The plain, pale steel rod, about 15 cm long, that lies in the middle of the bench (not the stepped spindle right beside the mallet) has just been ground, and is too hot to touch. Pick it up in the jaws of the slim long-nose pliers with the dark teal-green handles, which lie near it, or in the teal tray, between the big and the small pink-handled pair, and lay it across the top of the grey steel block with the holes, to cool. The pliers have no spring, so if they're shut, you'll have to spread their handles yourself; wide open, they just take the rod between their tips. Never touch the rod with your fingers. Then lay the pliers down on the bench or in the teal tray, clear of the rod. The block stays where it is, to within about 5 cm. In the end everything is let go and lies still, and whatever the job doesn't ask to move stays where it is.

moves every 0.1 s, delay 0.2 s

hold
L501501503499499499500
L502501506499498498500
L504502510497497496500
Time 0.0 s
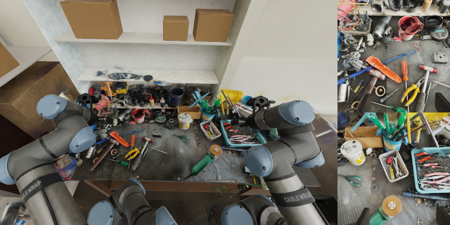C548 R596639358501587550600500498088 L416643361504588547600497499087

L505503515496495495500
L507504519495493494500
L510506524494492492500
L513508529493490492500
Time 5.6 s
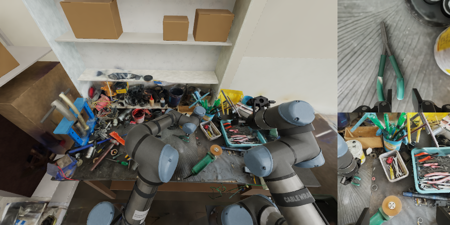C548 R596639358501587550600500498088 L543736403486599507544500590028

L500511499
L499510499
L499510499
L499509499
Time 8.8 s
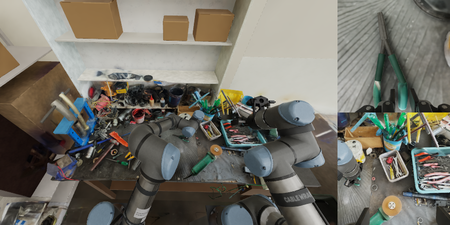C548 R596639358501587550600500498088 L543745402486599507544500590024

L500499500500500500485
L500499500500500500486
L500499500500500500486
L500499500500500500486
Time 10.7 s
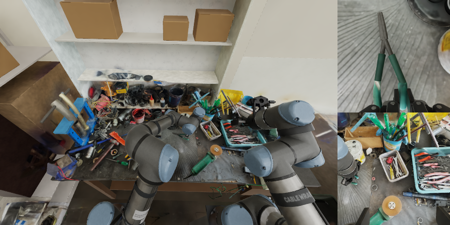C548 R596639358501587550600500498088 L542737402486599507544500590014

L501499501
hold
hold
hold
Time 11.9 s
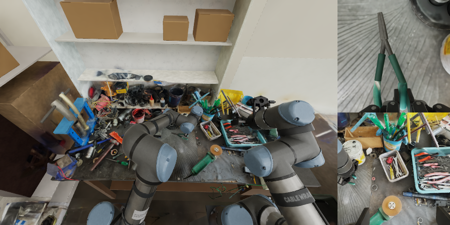C548 R596639358501587550600500498088 L537734400491600501545503589014

L423455436481501463490
L430451431484499459490
L441450431489498458490
L454453436493496460490
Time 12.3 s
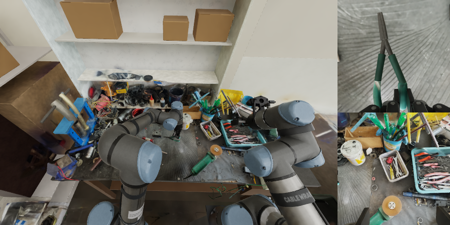C548 R596639358501587550600500498088 L521727389512598486547507588014

L466459446497496465490
L478469460500496473490
L487480474501497482490
L493488485501498490490
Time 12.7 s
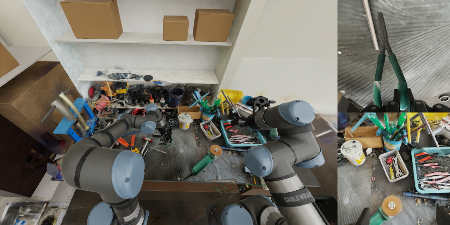C548 R596639358501587550600500498088 L508714373547586479546497589014

L496494492500499495490
L498497495
L499499497
L500500498
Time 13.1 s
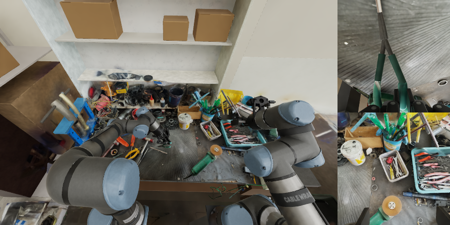C548 R596639358501587550600500498088 L506712370554582481544493590014

hold
hold
hold
hold
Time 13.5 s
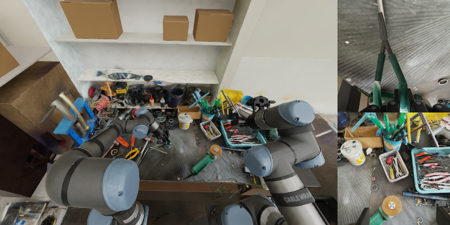C548 R596639358500587550600500498088 L506711369554582480544493590014

hold
R499501501
R496503503500497499500
R491506507500493498500
R484510512501488497500
R477515517501483496500
R470519521501478495500
R464524525502474493500
R457528527502469492500
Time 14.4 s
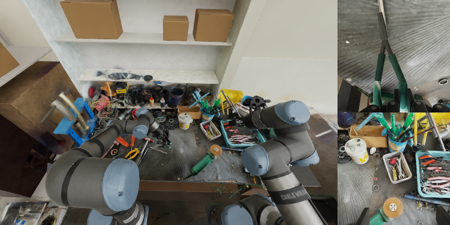C548 R593641360498586550600498507088 L506711369554582480544493590014

R451532529503465491500
R446536529504461490500
R441539528506458489500
R437542526507455489500
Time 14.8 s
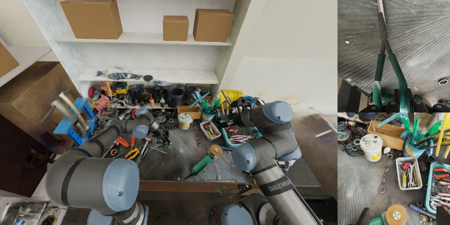C548 R582648367490586550593491535088 L506711369554582480544493590014

R434545523509453488500
R431547519510451488500
R430549515511449487500
R429550510513448487500
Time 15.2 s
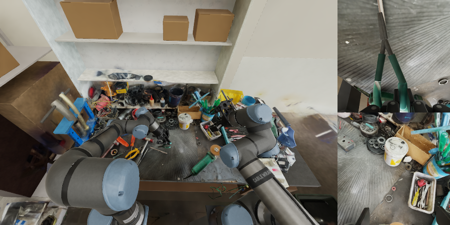C548 R566659374479584550573479566088 L506711369554582480544493590014

R429550505514447487500
R430550500516447488500
R432550494517447488500
R434549489518448489500
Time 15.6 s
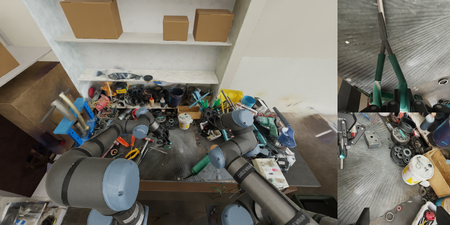C548 R551669376468582547541467585088 L506711369554582480544493590014

R437548485519448489500
R441546481520450490500
R445543477520451491500
R449541474521454492500
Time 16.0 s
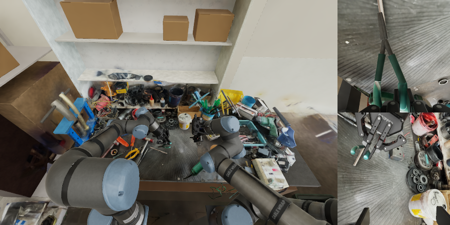C548 R533682374455579542493450586088 L506711369554582480544493590014

R454538472520456493500
R458535471520459494500
R463531471519462495500
R468528472518465496500
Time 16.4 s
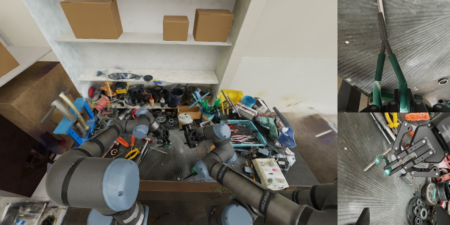C548 R521692367445576535459439567088 L506711369554582480544493590014

R473524473517469496500
R477521476515473497500
R482517479513477498500
R486513483510482498500
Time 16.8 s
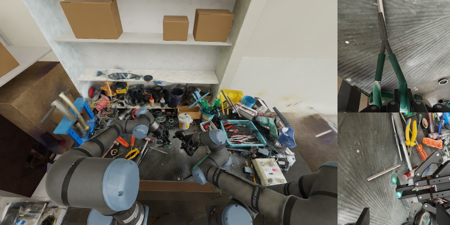C548 R515698362439573530442433546088 L506711369554582480544493590014

R490509487507487499500
R494506491504492499500
R496504495502495500500
R498503497
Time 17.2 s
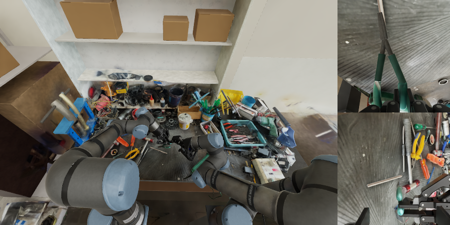C548 R511701357435571526435430529088 L506711369554582480544493590014

R499502498
hold
hold
hold
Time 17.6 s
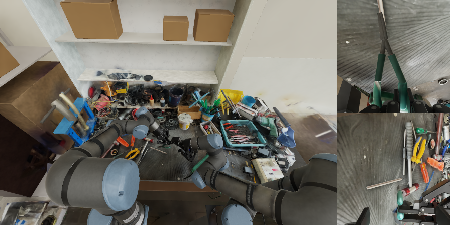C548 R510702356435571526434430527088 L506711369554582480544493590014

hold
hold
R498501501500501500460
R496503501500501500460
R495505502500501499460
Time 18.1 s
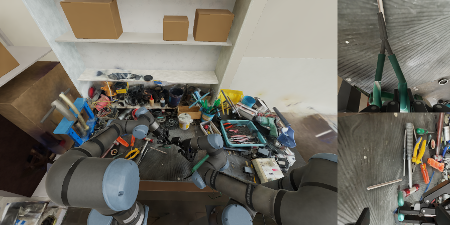C548 R510702356434571525434430526088 L506711369554582480544493590014

R493506502
R493507502500500499460
R492507502500500500465
R491508503500500500477
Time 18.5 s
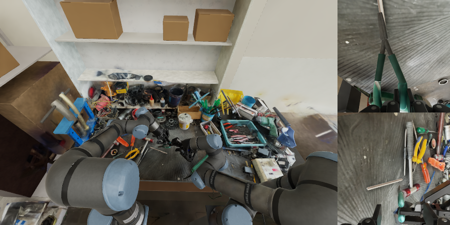C548 R509703356435571526434430527053 L506711369554582480544493590014

R489509504500500500476
R488511504500500500487
R487511505
R487512505
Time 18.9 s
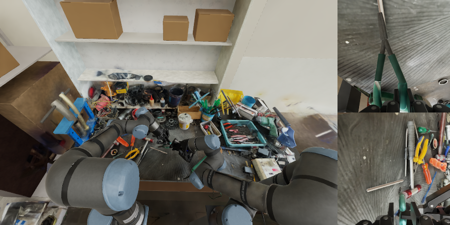C548 R508705357435572525434430527025 L506711369554582480544493590014

R487512505
R488510505
R490509504
R493505503
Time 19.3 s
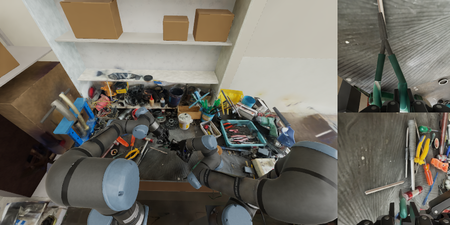C548 R505708358435572525433430527024 L506711369554582480544493590014

R495503502
R497501501500500500476
R498500501500500500476
R498499501500500500476
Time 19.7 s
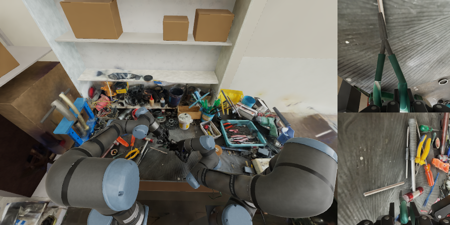C548 R503710359435572525433430527024 L506711369554582480544493590014

R498499501
R499500500500500500488
R500500500500500500488
R500500500500500500488
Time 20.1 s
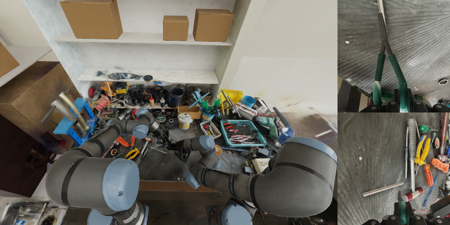C548 R503710359435572525434430527012 L506712369554582480544493590014

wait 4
R497503498502503498490 L499502503497497499490
R495506496504505496490 L499505506495495499490
R495506496504505496490 L499505506495495499490
R494508495505506495490 L499507507493494499490
R494508495505506494490 L499507507493494499490
R494508495505506494490 L499507507493494499490
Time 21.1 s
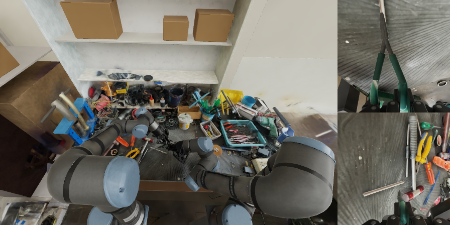C548 R502711358438573529433431527012 L506712370555581480541495591014

R494508495505506494490 L499507507492494498490
R494508495505505494490 L499507507493494499490
R494508495504505495490 L499507507493494499490
R495508495504504495490 L499507506493495499490
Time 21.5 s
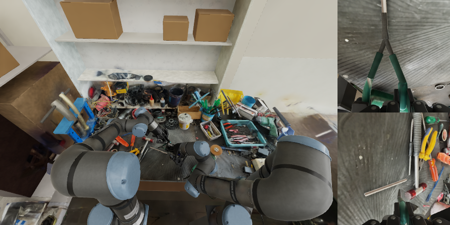C548 R500713357444574536431434528012 L505714372557579478536501593014

R495507496503504496490 L499506505494495499490
R496506496503504496490 L500506505494496499490
R496506496503503496490 L500505504495496499490
R497506497503503496490 L500505504495497499490
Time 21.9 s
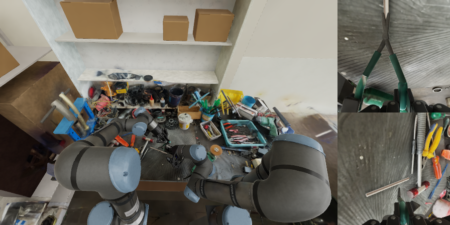C548 R498715357447575540429435528012 L505716373559578476532505595014

R497505497503503497490 L500504504496497499490
R497505497502502497490 L500504503496497499490
R498504497502502498490 L500504503497498500490
R498504497502502498490 L499504502497498500490
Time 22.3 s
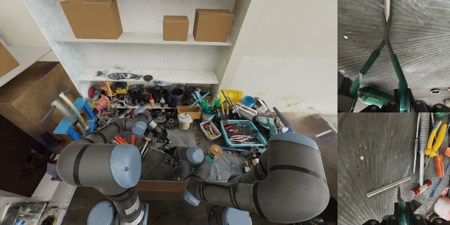C548 R497716356451576544428437529012 L505717374560576475529508595014

R498504498 L499503502497498500490
R498504498501501498490 L499503502497498500490
R498503498501501498490 L499503502497498500490
R498504498501501498490 L500503502497498499490
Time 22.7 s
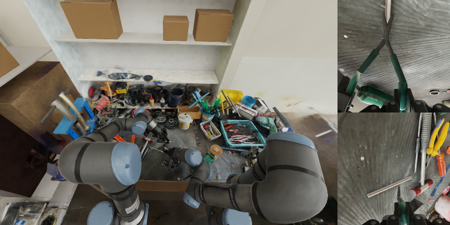C548 R497717356453576546427438529012 L504718375560575474528510595014

R498504498502502498490 L500503502497498499490
R498504498502502498490 L500503502497498499490
R498504498502502498490 L500503502497498500490
R498504498502502498490 L500503502497498500490
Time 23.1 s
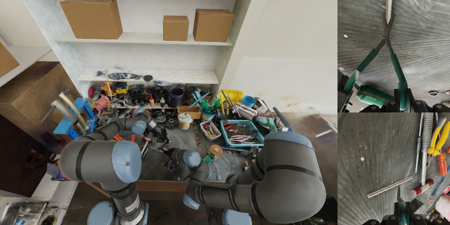C548 R496717355455576547427438529012 L504718375561575474526512596014

R499504498 L500503502
R499503498 L500503501
R500502498 L500502501
R500502499
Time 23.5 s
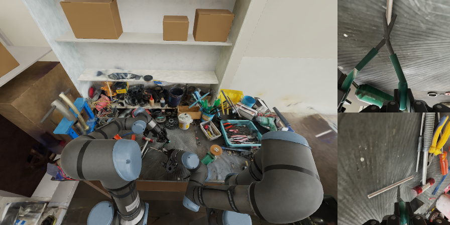C548 R496718355456576549426439529012 L504719376561574473525514596014

hold
hold
hold
hold
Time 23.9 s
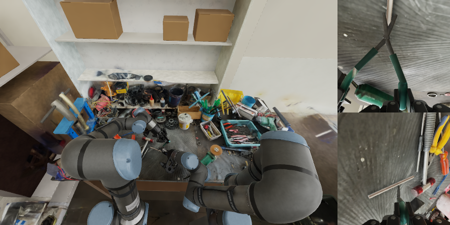C548 R496718355457576549426439529012 L504719376562574473525515596014

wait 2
R502502499499499500490 L501503499499499500490
R503505498499499501490 L501506499499498501490
R503508498 L501509499
R502511499 L501512498
R502510500 L501511498
R501509500 L500510499
R502506501498499501490 L500507498501501500490
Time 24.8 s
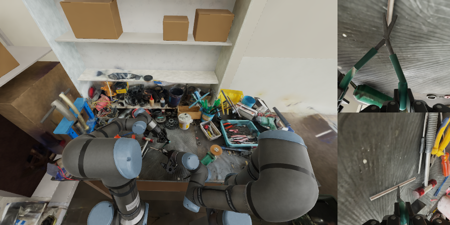C548 R496720354456576548426439529012 L505721376562574473523516596014

R502503502497498501490 L500504496502502500490
R503501504495496502490 L500502495504504499490
R504499505494495502490 L500500493505505498490
R504498506495496502490 L499499493505504498490
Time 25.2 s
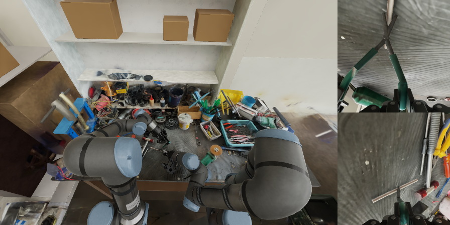C548 R496722354455576547427439529012 L505722375562574473523515596014

R503498507497497501490 L499498492504503499490
R502499506 L499498494502502499490
R502499505 L499499495
R502495505 L499494495
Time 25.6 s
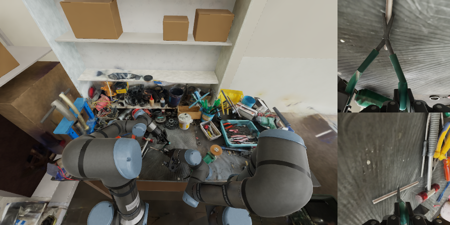C548 R497722355452577542426439529012 L504723374562574474527511596014

R502490504 L500490495
R502485504 L500485496
R502481504 L500481497
R502480505 L500480498
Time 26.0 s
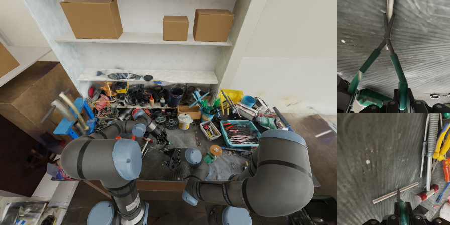C548 R497721355452577541426439529012 L504721374562574474527510596014

R502479505 L500479499
R501479507 L500479500
R501479508 L499480501
R501480511 L499481504
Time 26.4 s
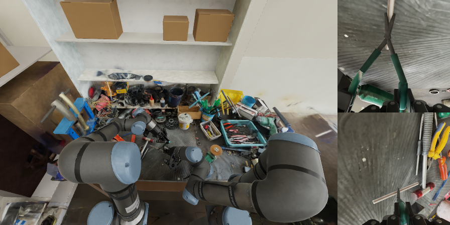C548 R497716356452577541426439529012 L504716374562574474527510596014

R500481512 L499481506
R501485511 L499486504
R501490509 L499490502
R501494506 L500494500
